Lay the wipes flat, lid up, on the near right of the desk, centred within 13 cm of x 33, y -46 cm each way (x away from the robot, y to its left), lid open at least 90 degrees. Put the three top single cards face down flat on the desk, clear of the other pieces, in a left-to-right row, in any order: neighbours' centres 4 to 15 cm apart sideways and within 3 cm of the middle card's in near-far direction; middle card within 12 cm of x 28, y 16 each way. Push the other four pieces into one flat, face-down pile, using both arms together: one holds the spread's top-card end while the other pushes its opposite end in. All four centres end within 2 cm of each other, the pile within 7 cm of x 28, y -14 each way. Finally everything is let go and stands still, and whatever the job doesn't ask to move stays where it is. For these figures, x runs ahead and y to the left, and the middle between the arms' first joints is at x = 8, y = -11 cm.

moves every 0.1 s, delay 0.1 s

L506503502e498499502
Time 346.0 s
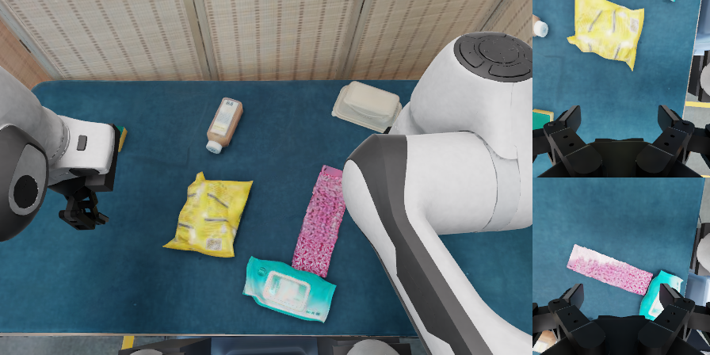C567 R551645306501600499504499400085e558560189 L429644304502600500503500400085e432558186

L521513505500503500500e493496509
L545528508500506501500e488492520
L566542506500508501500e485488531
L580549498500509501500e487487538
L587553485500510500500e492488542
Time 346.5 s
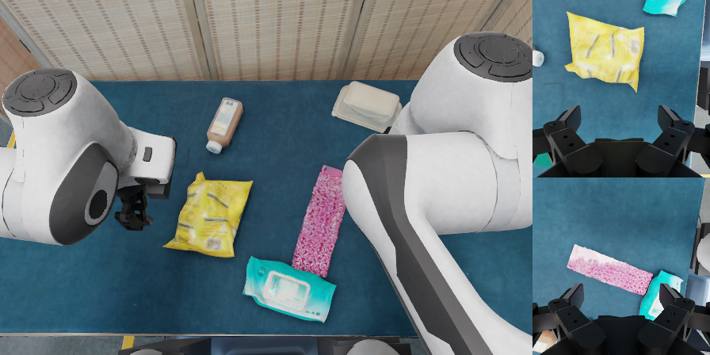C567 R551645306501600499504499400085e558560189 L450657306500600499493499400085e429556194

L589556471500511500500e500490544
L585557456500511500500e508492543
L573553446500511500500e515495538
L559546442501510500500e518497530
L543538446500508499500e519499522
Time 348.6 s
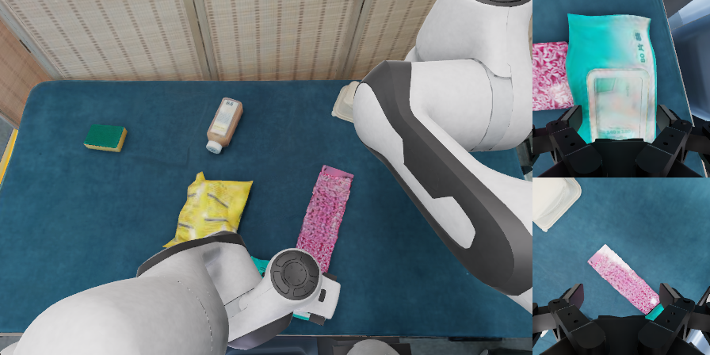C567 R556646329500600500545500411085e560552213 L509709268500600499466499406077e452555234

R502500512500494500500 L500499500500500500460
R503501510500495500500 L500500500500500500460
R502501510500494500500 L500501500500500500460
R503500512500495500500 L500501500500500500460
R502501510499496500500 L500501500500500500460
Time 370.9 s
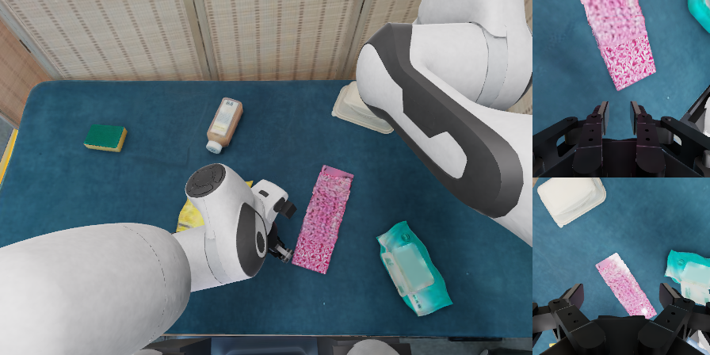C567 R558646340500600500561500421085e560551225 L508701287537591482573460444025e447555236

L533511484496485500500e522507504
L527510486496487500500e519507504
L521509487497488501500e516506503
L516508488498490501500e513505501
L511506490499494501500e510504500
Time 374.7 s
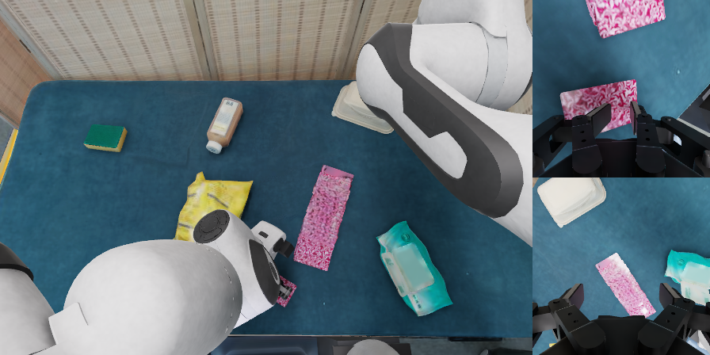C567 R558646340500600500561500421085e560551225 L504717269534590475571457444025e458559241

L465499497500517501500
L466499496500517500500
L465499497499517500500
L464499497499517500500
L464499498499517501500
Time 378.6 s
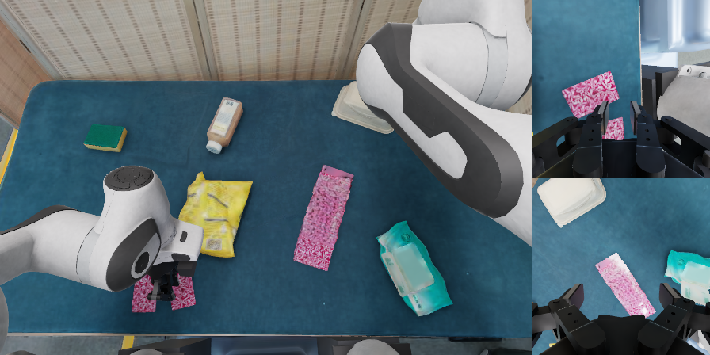C567 R558646340500600500561500421085e560551225 L449696269499591459495459409025e422552216

L542502518503485498500e516498520
L547503519502482497500e518499522
L552504519502480498500e521500522
L556504519502478498500e524501523
L559504518502477498500e526502521
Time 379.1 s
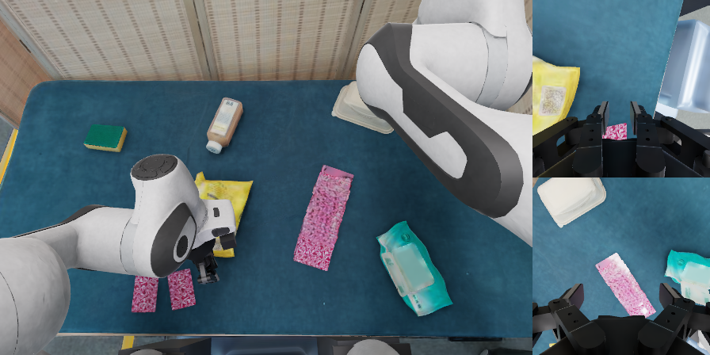C567 R558646340500600500561500421085e560551225 L472697278515593466525463410025e430551225

L559506514501476497500e527503519
L558508511499476497500e529505520
L557509507499476498500e530506518
L554509504498476499500e529507515
L549510499498477499500e527507512
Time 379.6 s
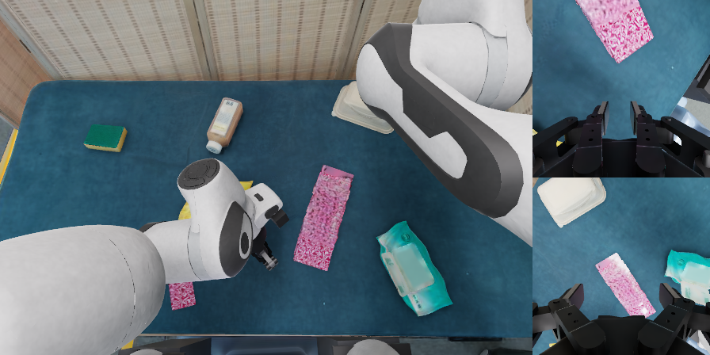C567 R558646340500600500561500421085e560551225 L501699284531592476560462430025e444553234

L544511496497478499500e527508510
L539511493497479499500e526508508
L533511492496482500500e523508506
L526510492497484500500e520507505
L520509493497487500500e517507504
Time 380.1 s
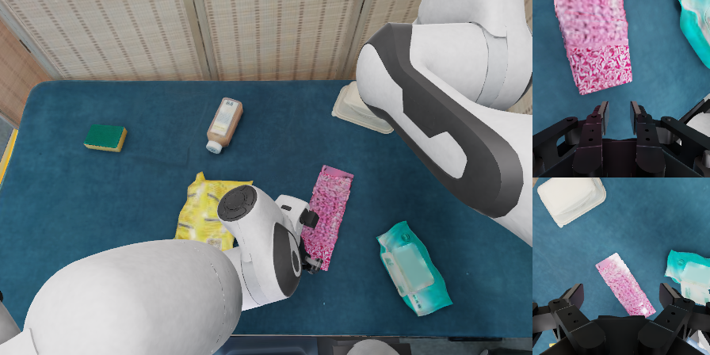C567 R558646340500600500561500421085e560551225 L521704281539591484581458460025e455557238

L515507493498491500500e512505502
L508505496499495500500e507503502
L503502501e504502502
hold
hold
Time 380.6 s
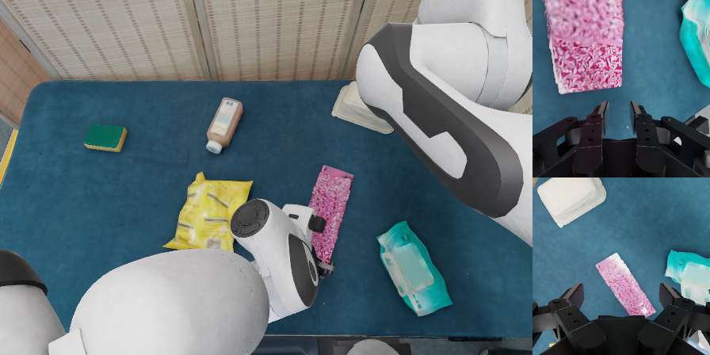C567 R558646340500600500561500421085e560551225 L527706279541590487586457471025e460559239

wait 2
L505504513
L509508526
L510515530499499500500
L507520523
L504517509
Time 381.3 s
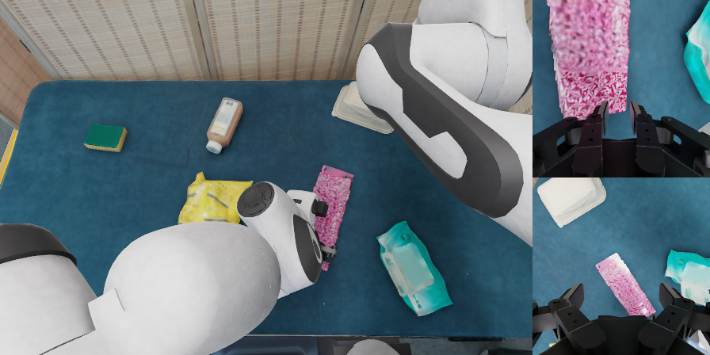C567 R558646340500600500561500421085e560551225 L529710288541590487586457472025e464562245

L503513502
L500508499
L500506500
L498506495
L497506489
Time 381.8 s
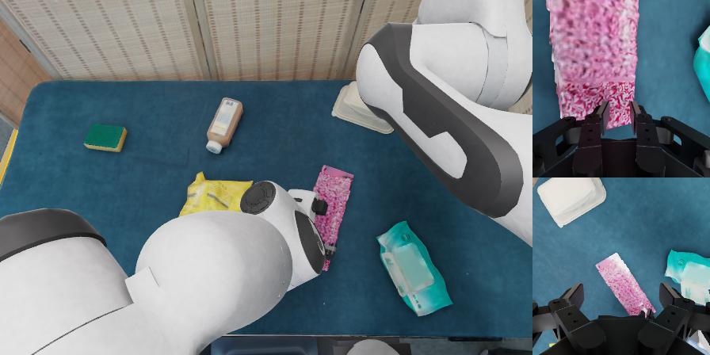C567 R558646340500600500561500421085e560551225 L530715290541590487586457472025e468565248

L494504480
L491502476
L488500472
L487500470
L481501473501505501500
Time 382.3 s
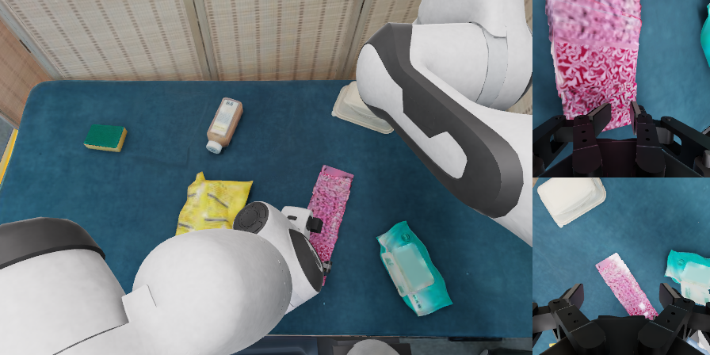C567 R558646340500600500561500421085e560551225 L526716279541590486586456472025e466564245

L477501478501510501500
L473501487500514500500
L473500491499518500500
L472500494499519500500
L472500495499518501500
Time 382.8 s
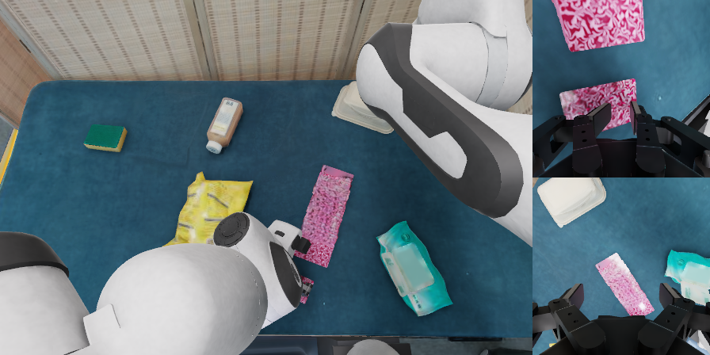C567 R558646340500600500561500421085e560551225 L515716270537590478576457451025e462560242

L471500496500518501500
L471501497500519501500
L471500498499518500500
L471500498499518500500
L470500499500518500500
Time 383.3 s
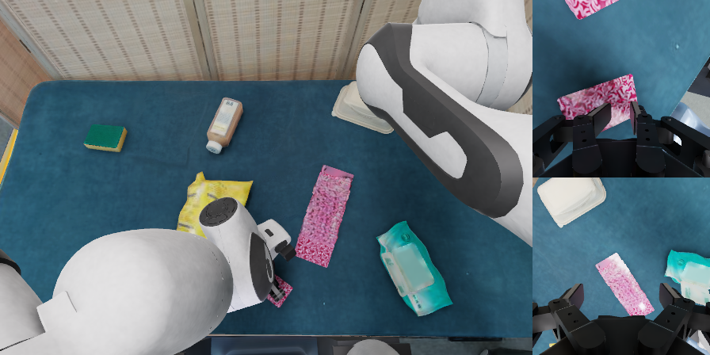C567 R558646340500600500561500421085e559551225 L501716268527590467555457429025e456559243

L471500499500519501500
R497514500500497500466 L471500499500519501500
R494528500500493500466 L471500501499518501500
R491537502501491500470 L471500500500518500500
R492535503501491500480 L470500500500518500500
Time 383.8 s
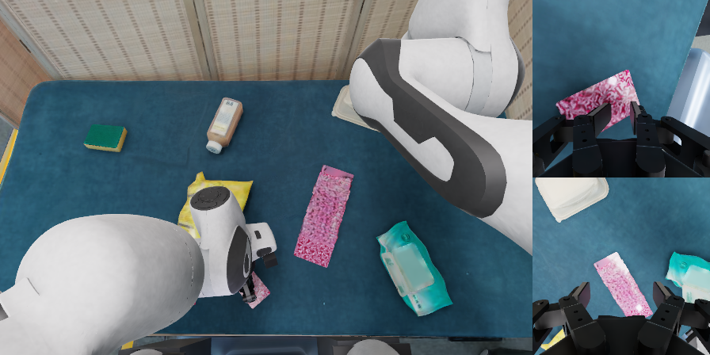C567 R557653340500600500567500426066e559551227 L486716268514590459527457414025e452557243

R493531502500492500490 L471500499500518501500
R493533502500492501500 L471500499500518501500
R492534503500491501500 L471500500500519501500
R492533502500491501500 L470500499500519500500
R492532502500492500500 L475500499500511500500
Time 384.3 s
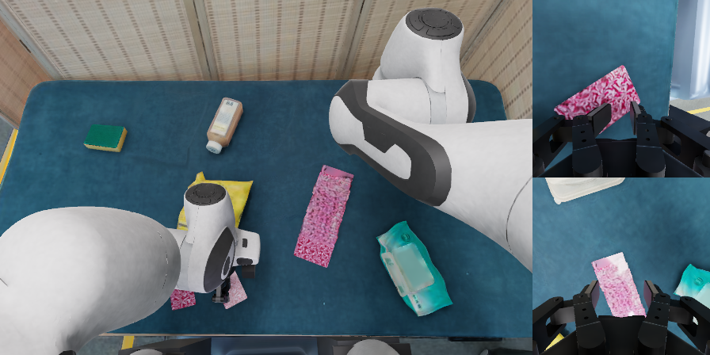C567 R553671341500600500578500438051e557552236 L472716268499590457496457410025e449557243

R491533503500492501500 L481500498500504500500
R492534502500492501500 L490500498
R492534503500492501500 L496501500
R492532502501491500500 L500489501
R491533502500491500500 L500477501
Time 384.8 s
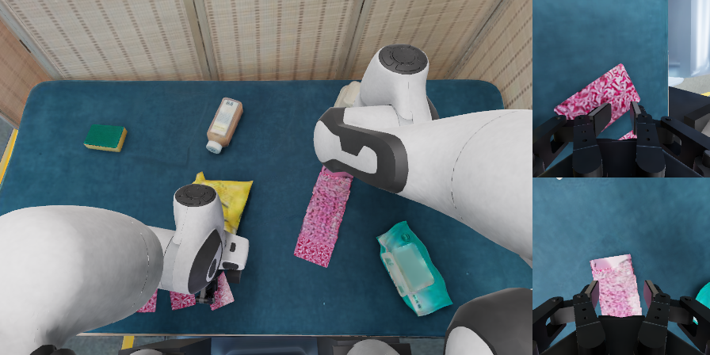C567 R549688341500600500587500451051e554554248 L465716267496590457489457410025e445555241

R492531502500493501500 L499467500
R494526503500494501500 L498471499
R496519503501495501500 L498480499
R497510501 L499490499
R498509501500498500500 L499491499
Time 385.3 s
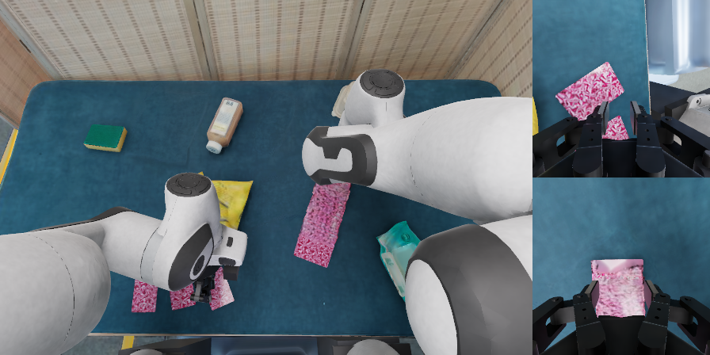C567 R546701342500600500592500462051e551558258 L465703267496590457489457410025e434552230

R498509501500497500500 L499490500
R497512502 L500488500
R498510502500498500500 L500490500
R498507502 L499493500
R499506501500498500500 L499493500
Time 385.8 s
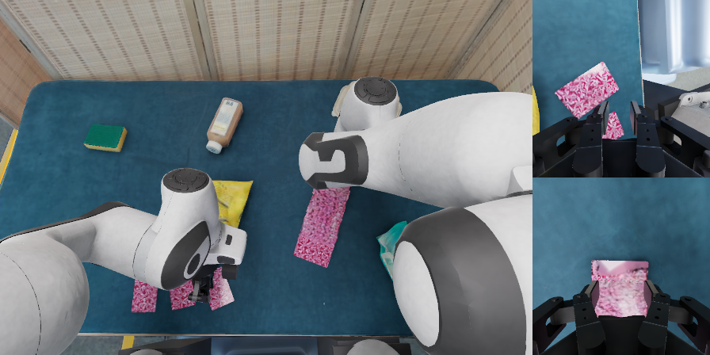C567 R545706342500600500594500466051e550560262 L465699267496590457489457410025e430551225

R499508501 L499492500
R498509501500498501500 L500492500
R499505501 L500496500
R500501502
R500499501
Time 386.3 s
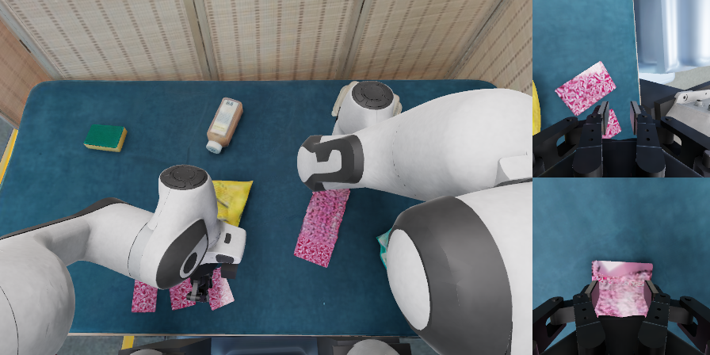C567 R544709342500600500595500468051e550561264 L465696267496590457489457410025e428551223

hold
hold
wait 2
L511501507507500499475
L522503514514500498475
L529504515518501498478
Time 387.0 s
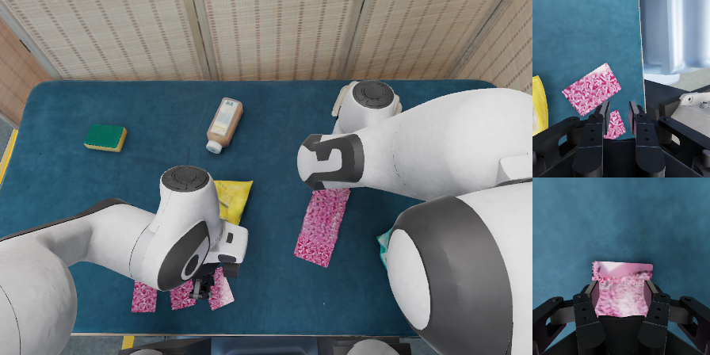C567 R544708342499600500595501468051e550561264 L468696270496593463489463408017e428551222

L527506514517500498487
L525506516517500498500
L525507516517500498500
L525508514518500498500
L525508513518500497500
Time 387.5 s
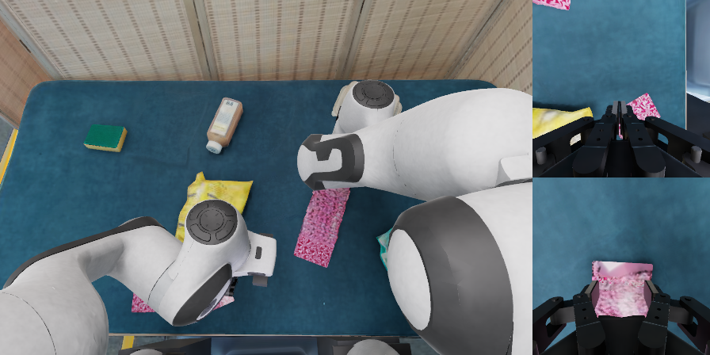C567 R544708342499600500595501468051e550561264 L482699278500600495487495401001e432551222

L522508513518500497499
L522507514518500498499
L521507512518500498499
L523507513519500498499
L527508512523500496499e514507539
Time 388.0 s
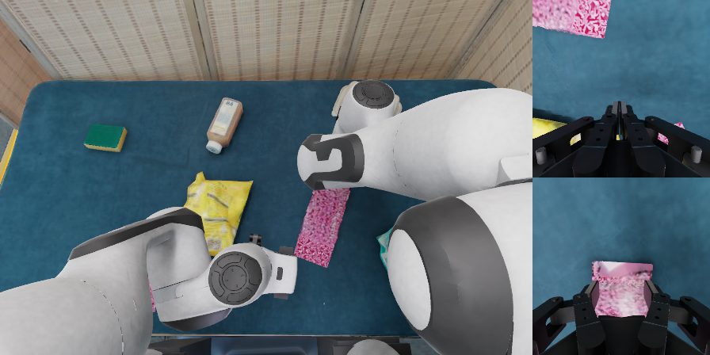C567 R544708342499600500595501468051e550561264 L492701284503598521487521403001e442552227

L530511512526501495499e514509540
L524508514523501495499e512507533
L525507519525501493499e513508530
L526507519525501492499e513508527
L525506516522501493499e513508523
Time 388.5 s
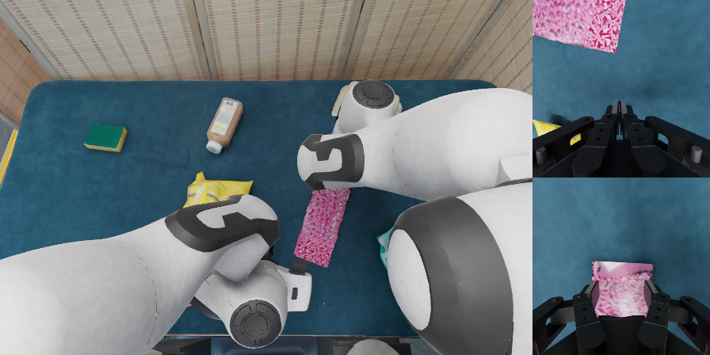C567 R544708342499600500595501468051e550561264 L498704286502591541487541410001e446554235

L520503510515501494499e508505516
L511503503508501497499
L500503504504499500499
L505503504506500499499
L508504501507500499499
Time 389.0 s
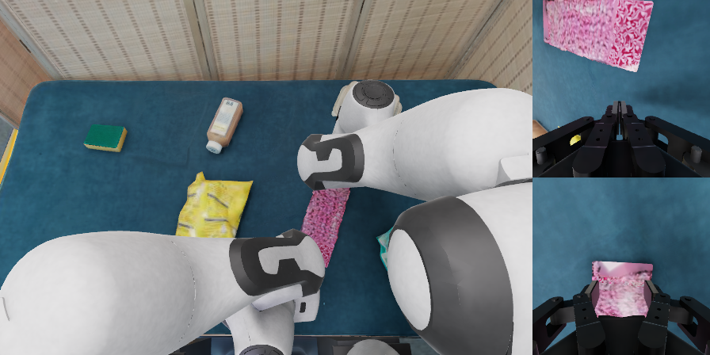C567 R544708342499600500595501468051e550561264 L505706290508580559489560421001e449556242

L507503502507500499499
L505503502505500499499
L503502501
hold
hold
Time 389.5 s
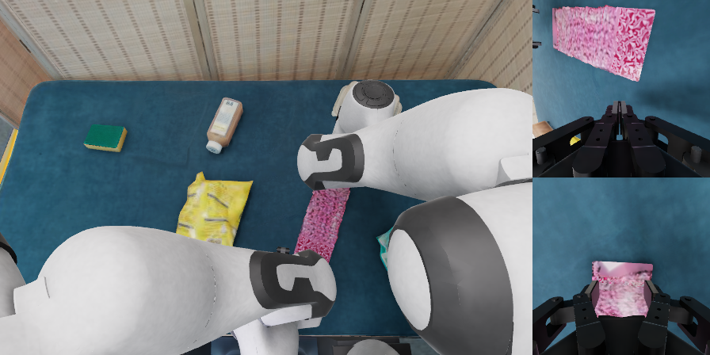C567 R544708342499600500595501468051e550561264 L507708290509575566490566426001e451558246

hold
L500499500494502495499
L500499499488503490499
L497499502485504488499
L498500502485503488499
L502501498485504487499
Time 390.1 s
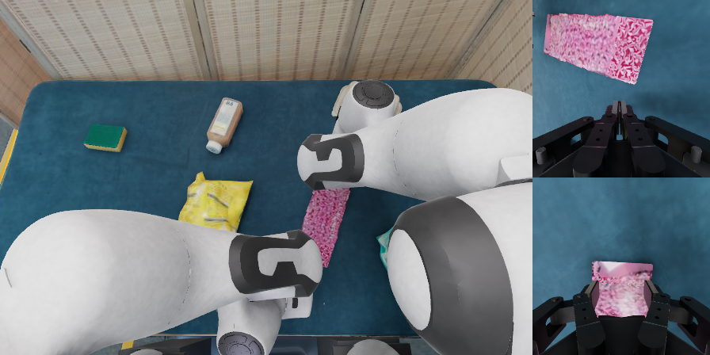C567 R544708342499600500595501468051e550561264 L507708290522583552495554416001e447557247

L502500498486504487499
L501500499486504487499
L502499498485504487499
L502499499485504487499
L500498501484503486499e408545563
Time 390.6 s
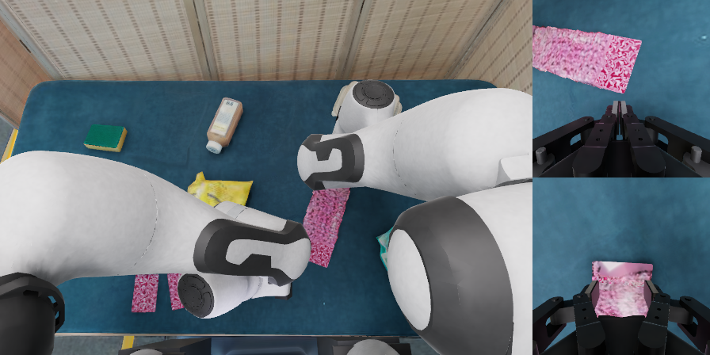C567 R544708342499600500595501468051e550561264 L508708288543586529499532405001e436562258

L500497503483503485499e407555556
L500498502484504486499
L502500496486505488499
L507498496487505488499
L503499501492502493499
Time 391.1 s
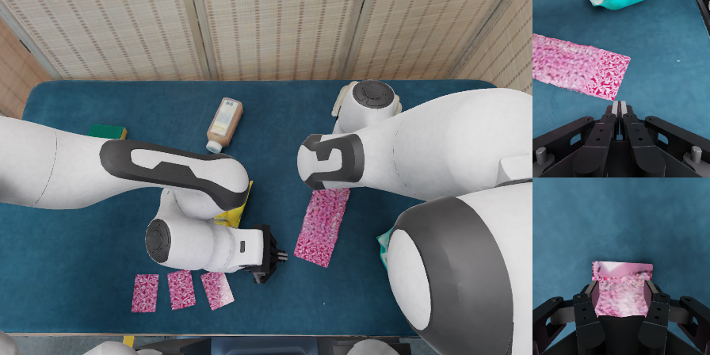C567 R544708342499600500595501468051e550561264 L508707287564577502497504400001e402585279

L497502502497501498499
hold
L503498497
hold
L498501501
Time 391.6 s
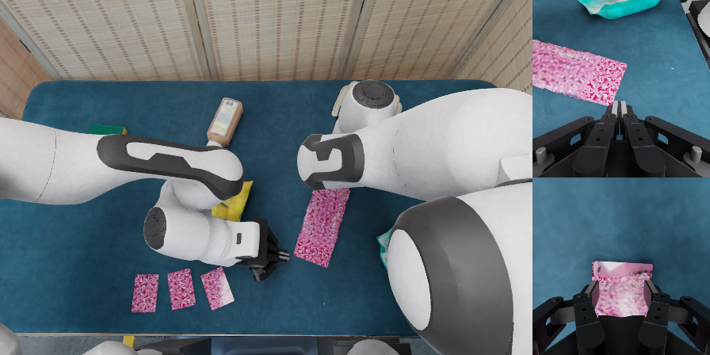C567 R544708342499600500595501468051e550561264 L508707288567574497496500400001e399591282

hold
hold
hold
hold
hold
